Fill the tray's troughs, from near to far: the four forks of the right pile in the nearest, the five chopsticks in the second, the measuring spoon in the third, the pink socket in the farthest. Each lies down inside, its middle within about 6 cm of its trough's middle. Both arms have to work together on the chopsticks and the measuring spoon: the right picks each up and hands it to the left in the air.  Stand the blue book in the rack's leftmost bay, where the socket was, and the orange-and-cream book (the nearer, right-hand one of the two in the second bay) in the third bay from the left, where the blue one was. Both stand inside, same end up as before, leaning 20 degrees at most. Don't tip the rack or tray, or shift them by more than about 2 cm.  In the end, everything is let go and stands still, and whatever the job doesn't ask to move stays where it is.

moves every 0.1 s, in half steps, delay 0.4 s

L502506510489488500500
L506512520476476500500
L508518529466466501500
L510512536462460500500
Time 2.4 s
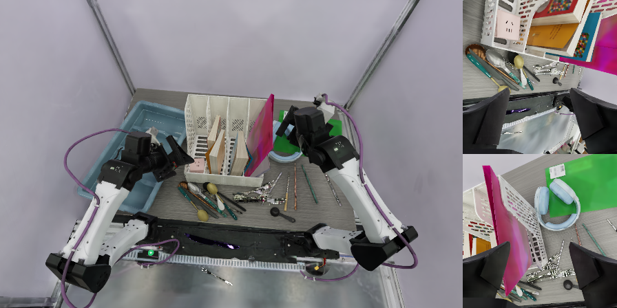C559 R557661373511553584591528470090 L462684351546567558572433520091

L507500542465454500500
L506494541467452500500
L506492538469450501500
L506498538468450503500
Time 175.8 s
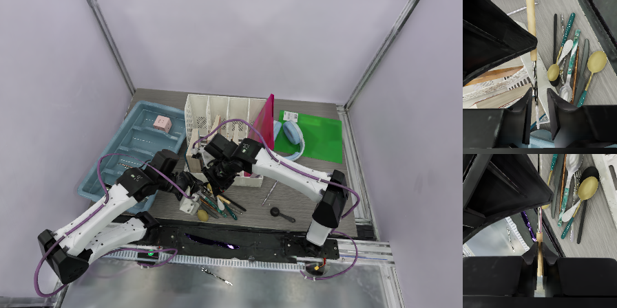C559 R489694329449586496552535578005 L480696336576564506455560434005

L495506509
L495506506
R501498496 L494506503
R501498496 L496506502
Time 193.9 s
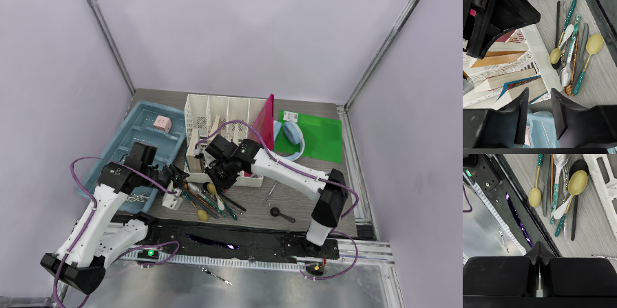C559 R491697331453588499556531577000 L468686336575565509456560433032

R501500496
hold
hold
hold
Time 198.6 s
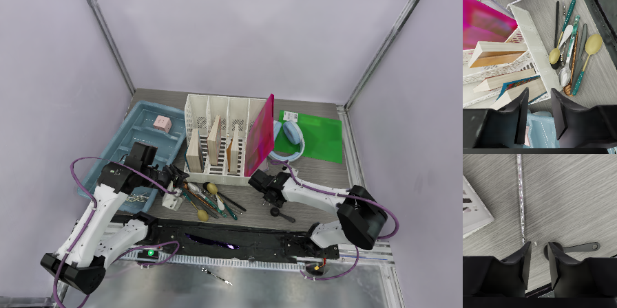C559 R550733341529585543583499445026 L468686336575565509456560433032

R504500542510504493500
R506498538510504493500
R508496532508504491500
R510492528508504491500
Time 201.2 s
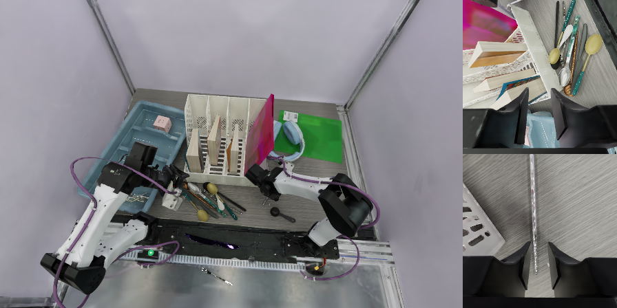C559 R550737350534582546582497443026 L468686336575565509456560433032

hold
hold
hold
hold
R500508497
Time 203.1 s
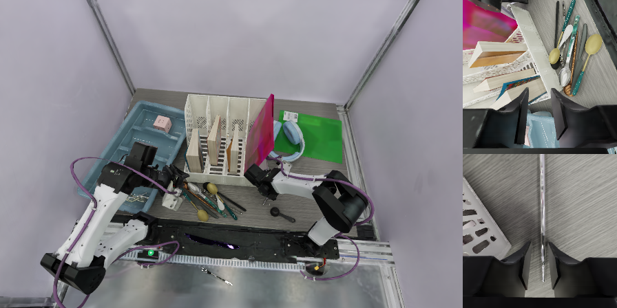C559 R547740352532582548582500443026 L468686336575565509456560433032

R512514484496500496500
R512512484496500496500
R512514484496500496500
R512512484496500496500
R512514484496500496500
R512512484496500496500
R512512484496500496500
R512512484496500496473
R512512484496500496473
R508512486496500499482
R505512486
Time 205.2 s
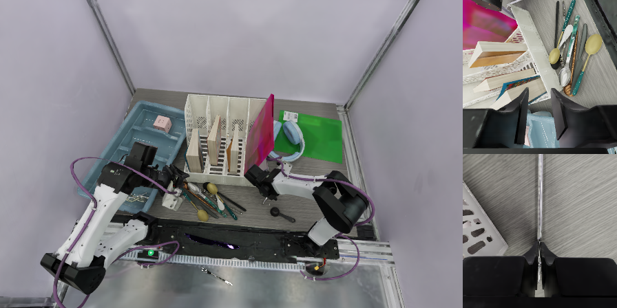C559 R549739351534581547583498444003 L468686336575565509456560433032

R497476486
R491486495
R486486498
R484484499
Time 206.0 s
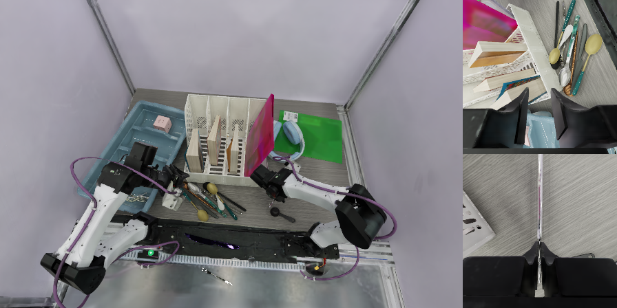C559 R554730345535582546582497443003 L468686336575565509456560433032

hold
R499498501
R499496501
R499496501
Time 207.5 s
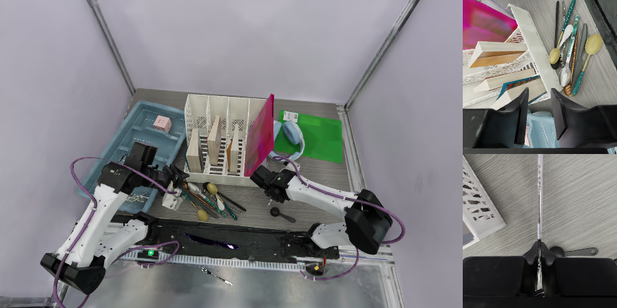C559 R549723342522582553587508452003 L468686336575565509456560433032

R507486425491442495497
R500488432491444495497
R492486438493444493497
R475482447496442496497
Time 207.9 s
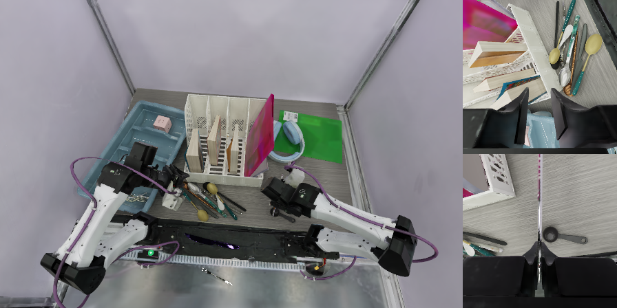C559 R548715331501581559596516477003 L468686336575565509456560433032

R462472456497442500497
R444466470496442504497
R434466477497442506497
R416468491497442506497
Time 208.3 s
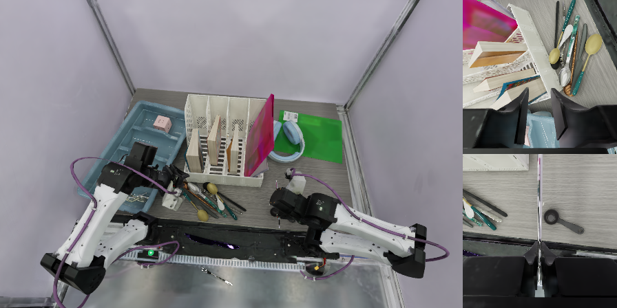C559 R547710321483582555598518504003 L468686336575565509456560433032

R401468501498442509497
R408474508498452509497
R402476518500456511497
R399476527501460514497
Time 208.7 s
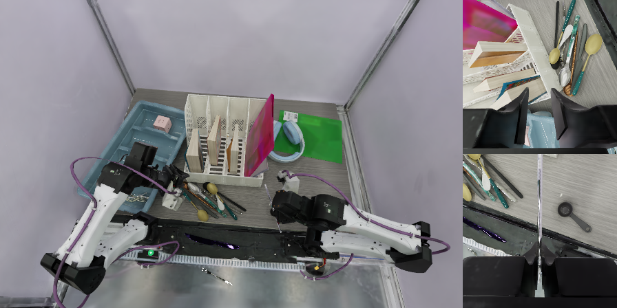C559 R540705316468582548594521528003 L468686336575565509456560433032

R389470531502458515497
R408474529502468515497
R406474531502466515497
R406476531501466514497
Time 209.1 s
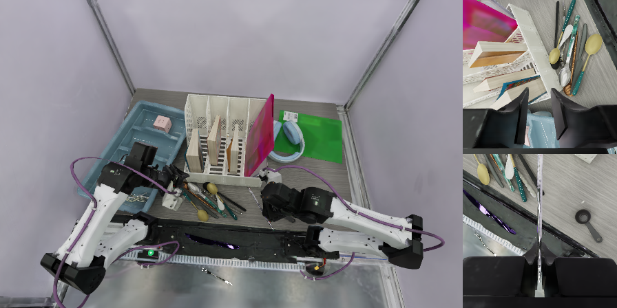C559 R529703316460584537586521545003 L468686336575565509456560433032

R394472538501464514497
R409478533502468515497
R411480532502468515497
R413478532502468515497
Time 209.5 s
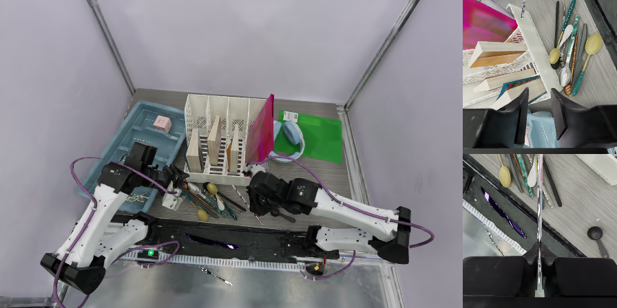C559 R518700319453583529579525556003 L468686336575565509456560433032

R408474535502468515497
R414480534501470514497
R442490525502478513497
R450488522502480513497
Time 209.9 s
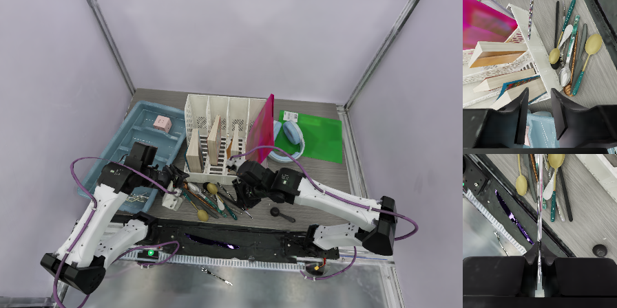C559 R507697323448582521570528565003 L468686336575565509456560433032

R455490519503482511497
R451488523502484510497
R456494522500484508497
R461498521500486508497
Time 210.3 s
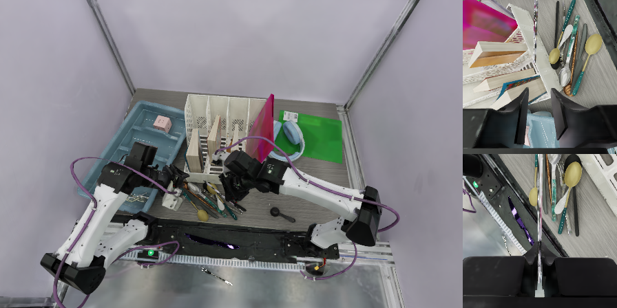C559 R499696325444581515563530571003 L468686336575565509456560433032

R467498518500488508497
R467498518502488507497
R467496518502488507497
R470498518502490507497
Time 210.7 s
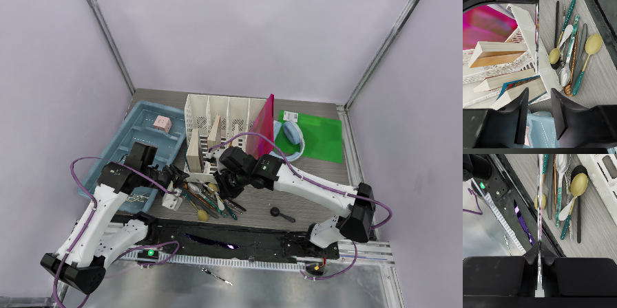C559 R494694327441580512558532575003 L468686336575565509456560433032

R476502514500490506497
R483504512500492506497
R486504512500494506497
R488504513500496506497
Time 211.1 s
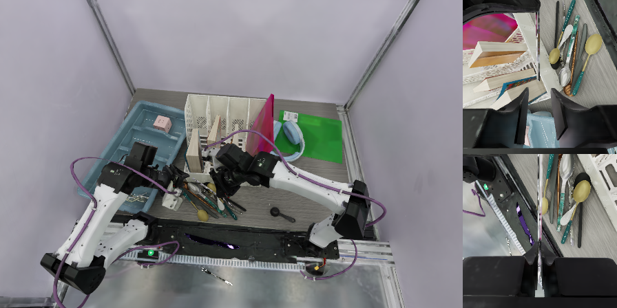C559 R491693328440579510555532577003 L468686336575565509456560433032

R488504513500496506497
R486504512
R486502509
R489500503
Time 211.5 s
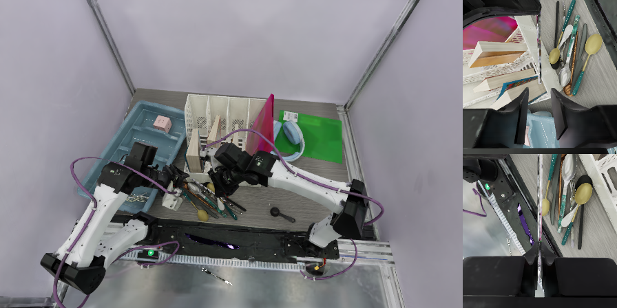C559 R490693328440579509554533577003 L468686336575565509456560433032

R493496502
R497496503
hold
hold
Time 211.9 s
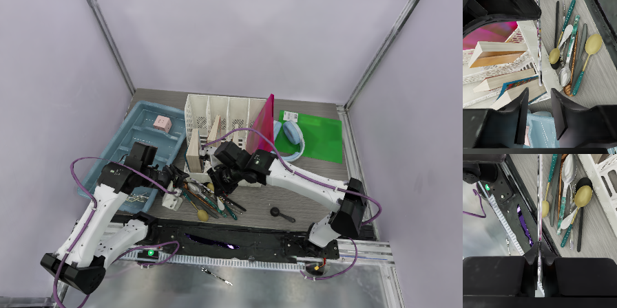C559 R489694329439579507553534578003 L468686336575565509456560433032

hold
hold
hold
L519516504
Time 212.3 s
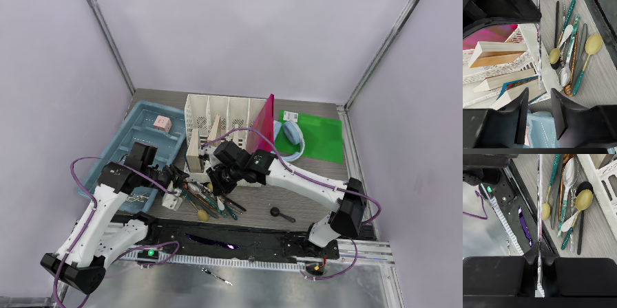C559 R488694329437578508552534578003 L468686336575565509456560433032

L533528503
L541538505
L529524513501494499500
L523514522503490497500
L522510523504490496500
L525514517503492497500
L523516513500494497500
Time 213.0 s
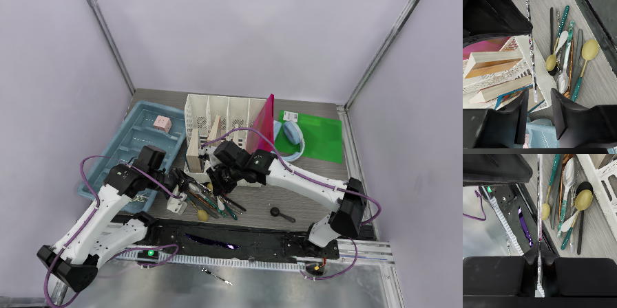C559 R488694329437578508552534578003 L473692334574567504451558435032

L520510513500492497500
L515508514500492497500
L515508511501494499500
L515510511
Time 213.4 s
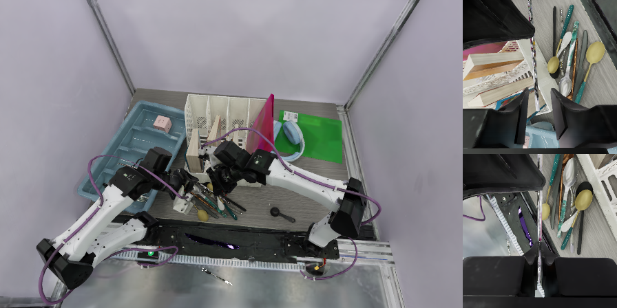C559 R488694329437578508552534578003 L476694336575566507453559435032

L515512511
L512508511
L507504510
L506500508500496497468
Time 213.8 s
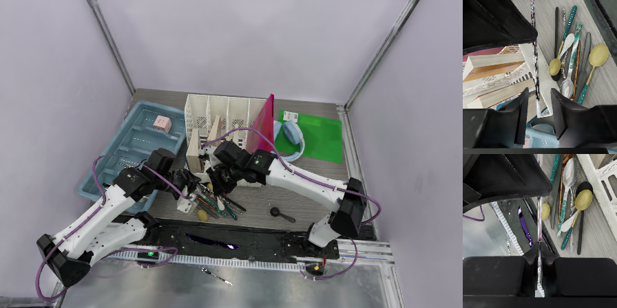C559 R488694329437578508552534578003 L478695336575566508454560435032

L506500505500496497468
L504502504500496497479
L501504501499498499495
L501504501499498499495
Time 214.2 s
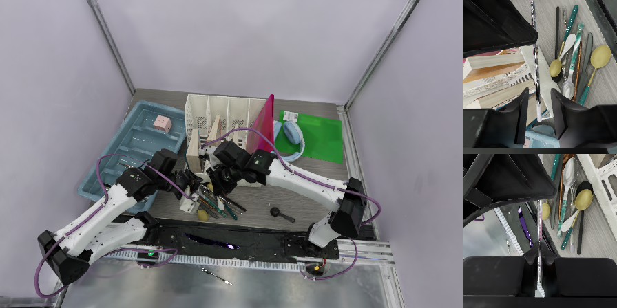C559 R489694329438578508552534578003 L478696337574566508454560434022

L499502501500498500495
hold
hold
hold
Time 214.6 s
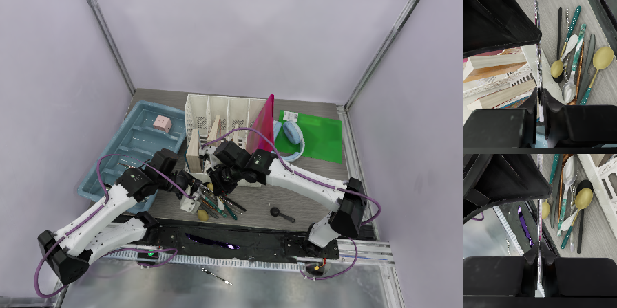C559 R489694329438578507552534578003 L479696338575565509455560434006

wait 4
R499498499500500500523
R499498499500500500523
R499498499500500500520
hold
L503498497
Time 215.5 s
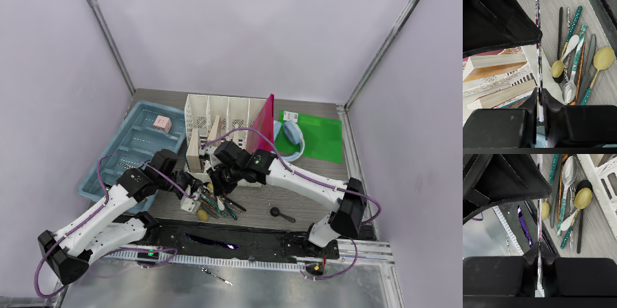C559 R489694329438578508552534578004 L479696338575565510456561434006

L503498497
L503498497
L503498497
L503498497
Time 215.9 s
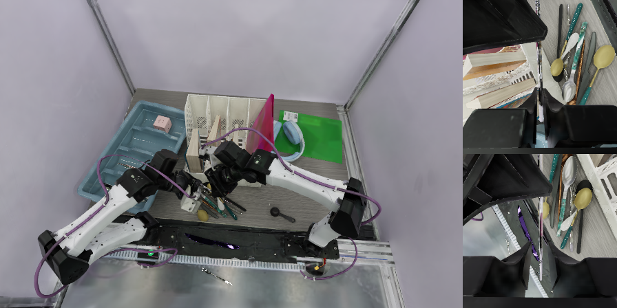C559 R489694330438578508552534578025 L479697338575566510456560434006

R523490502503500497500 L479496516496494507495
R547480502503498494500 L455494534495484514495
R551480501504498493500 L453492539495484514495
R571498506505496486507 L444476543498482514495
R581522507508494480507 L439474539498484514495
R591548508507492471506 L427470541498482517495
R602568505504490466506 L421468533494482516495
R608576501504488463506 L417472522488482516495
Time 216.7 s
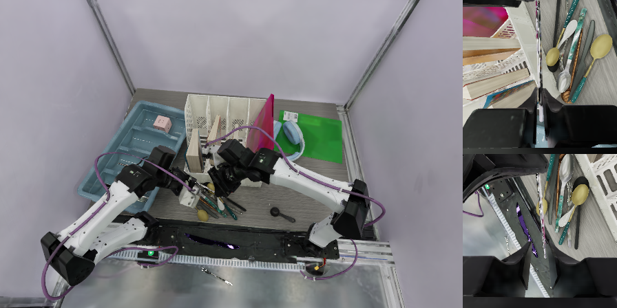C559 R493691330439578509553532578026 L472699342568572513458553426006

R609576500504486463500 L416474512486484515495
R610570496504484463506 L417476507483484512495
R609566494504484463506 L418478509482484511495
R609566492501484463500 L421480509481484512495
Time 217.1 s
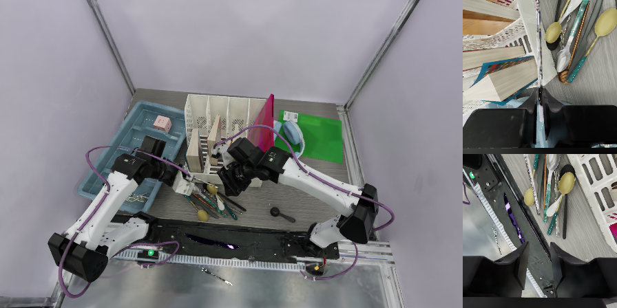C559 R504695332446584511554524581036 L460696349559578519466546418006

R610568490501484463506 L424484514481486512495
R613568487500484462505 L424486517481484512495
R613566484499482463500 L419490520482482513495
R611564480496482463506 L415494527482482516495
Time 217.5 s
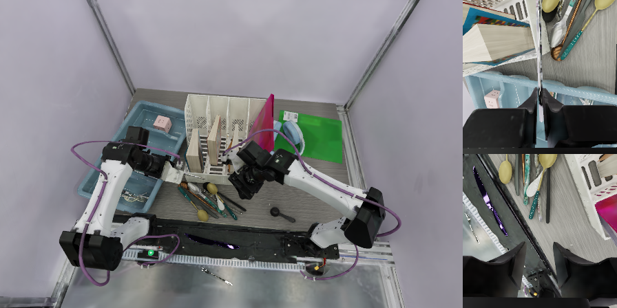C559 R517702333457590512553514584042 L446694353551584519476535410006

R611566477494482465506 L415496530482480516495
R609566473493482463505 L416498534482480519495
R594574472493484469500 L414504537481480518495
R578580474492486476500 L412506539481478518495
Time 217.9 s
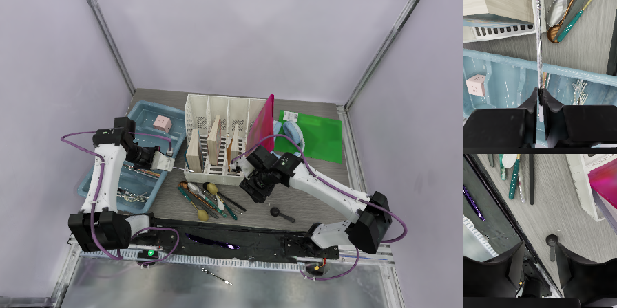C559 R531710333469594511550506587048 L435694357546588516485525404006

R564586478492488482500 L410510542481476518495
R545580487495492487500 L409518536481476518495
R528570493497492492500 L409524530479476516495
R517564497498494496500 L406528528481476515495
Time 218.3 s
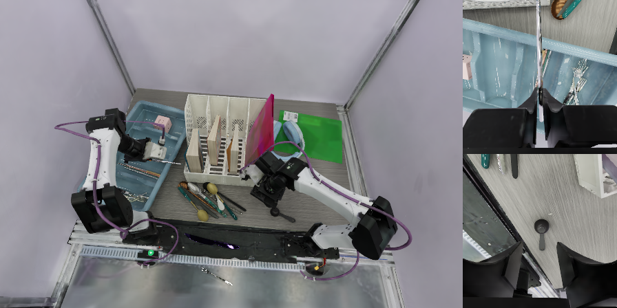C559 R543718330480598509545501589053 L424696364538592512494515401006

R513552495497496494500 L426516521486482512495
R515540492495498493500 L436530517486488506495
R515530490493498493500 L447542513483492501495
R518524487493498493500 L444560513479492494495
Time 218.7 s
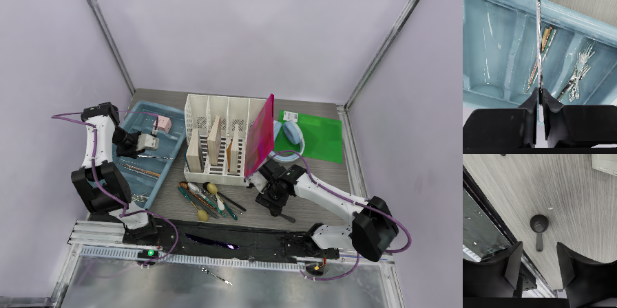C559 R547727329482598508543500590053 L412701369532595505505503400006

R522524482491498492500 L455546510483494495495
R523526481490498490500 L468550508485500489495
R520522481490498490500 L480552504487506482495
R514514488493498493500 L486556503486510479495
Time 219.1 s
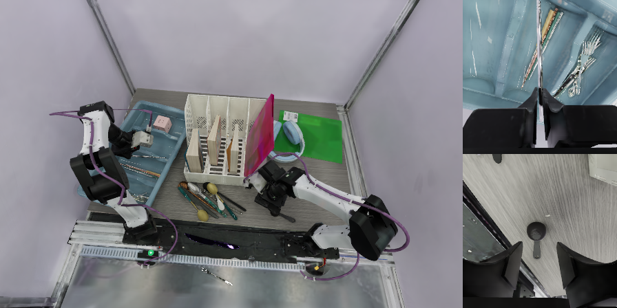C559 R546729331481598510543499590053 L405709372532595498512494401006

R507506493 L490566502485510478495
R505500494 L499556501491508481495
R504500496 L500544506495508485495
R504500496 L500536506497506486495
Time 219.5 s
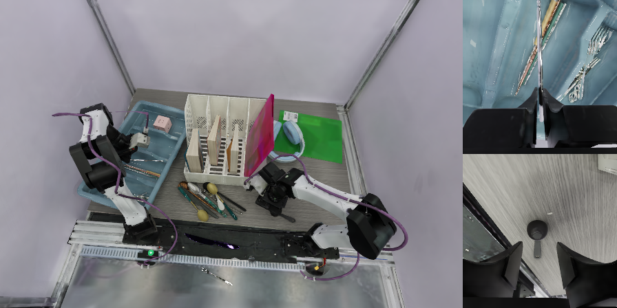C559 R548732329484598507542501591053 L401719372538592489512483402006

R503498497 L500528500497504489495
L499524499497504489495
L499518499498504490495
L501518496497502492495
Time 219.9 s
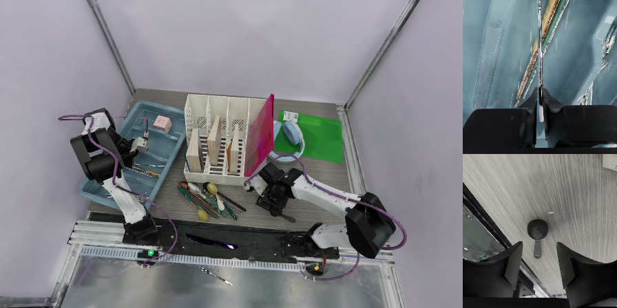C559 R549732329485599506542501591053 L401728372543588482508476403006

L501520496497502492495
L500518494495502493495
L500520494495502493495
L500522494497502494495
